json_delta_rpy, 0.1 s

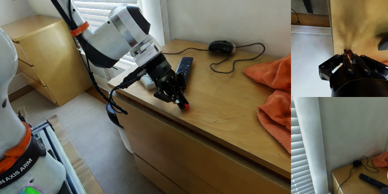R 445 -51 16, 12 -61 -78, 98 19 0, 14. Camera 121 -394 435, 39 68 -62, 78 -60 -17

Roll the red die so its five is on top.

{"arm": {"position": {"x": 0.8, "y": -0.7, "z": -0.7}, "rotation": {"roll": -0.2, "pitch": -0.1, "yaw": 0.0}, "grip": 0.04}}
